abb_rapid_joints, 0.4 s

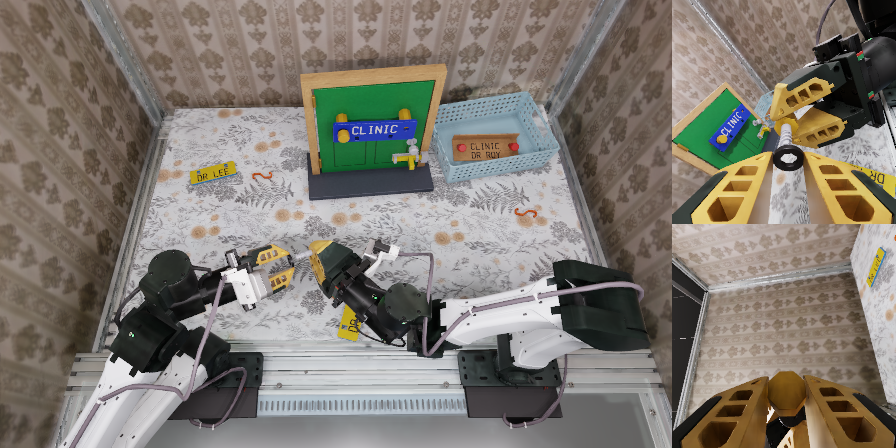R joints 85 81 35 56 39 91, 143 77 286, 70 70 12, 0 17 -98, 24. L joints -31 15 32 -26 34 37, 120 128 290, 43 -89 -13, -80 -30 -52, 23. Camera -181 22 950, 49 3 -87, 0 -100 -3
T_ROB_R: MoveAbsJ [84.7,81.2,34.7,55.8,38.8,91.2], vmax, fine, tool0;
T_ROB_R: g_MoveTo 23.6;
T_ROB_L: MoveAbsJ [-31.4,14.9,32.1,-26.2,33.6,37.2], vmax, fine, tool0;
T_ROB_L: g_MoveTo 22.6;

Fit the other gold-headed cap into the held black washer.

T_ROB_R: g_MoveTo 0.0;
T_ROB_L: MoveAbsJ [-31.8,15.8,33.0,-25.8,33.3,37.1], vmax, fine, tool0;
T_ROB_L: g_MoveTo 0.0;
